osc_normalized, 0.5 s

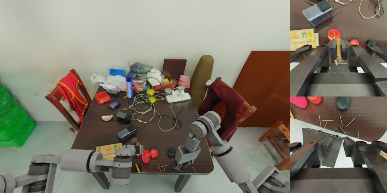R 386 -188 132, 0 1 -100, 28 -96 0, 27. L 486 43 133, 47 -9 -88, 0 -99 11, 9. Base. Camera 105 -1 900, 73 0 -68, -1 -100 0

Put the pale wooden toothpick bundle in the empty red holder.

[0.000, 0.000, 0.000, 0.000, 0.000, 0.000, 0.22, 0.012, -0.107, 0.024, -0.011, -0.207, -0.123, 0.83, 0.000, 0.000, 0.000]
